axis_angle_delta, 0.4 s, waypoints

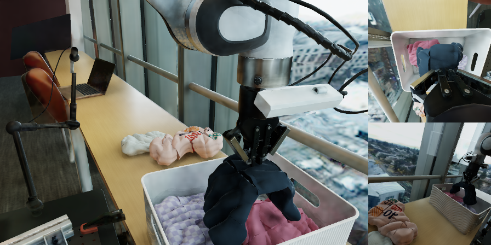R 594 -52 238, -1 -2 -100, -100 2 1, 11. Camera 295 -420 527, 35 85 -39, 92 -38 0

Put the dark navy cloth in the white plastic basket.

position: -0.5 0.1 -7.5; rotation: 0.95 -0.23 -0.22 0.8; gripper: 0.0
